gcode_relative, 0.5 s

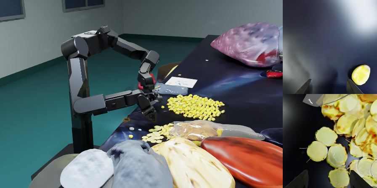R 477 -175 67, 40 28 -87, 56 -83 -1, 45. L 373 54 44, 15 -12 -98, -56 -83 2, 37. Camera 951 -1663 790, -32 88 -34, 94 35 0

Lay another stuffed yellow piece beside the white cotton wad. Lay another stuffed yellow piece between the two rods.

T1 G91 G1 X32.5 Y57.1 Z0.2 A0.8 B-1.1 C-0.7 S46.0
T2 G91 G1 X13.0 Y21.6 Z1.4 A-1.6 B-2.2 C-8.1 S38.5
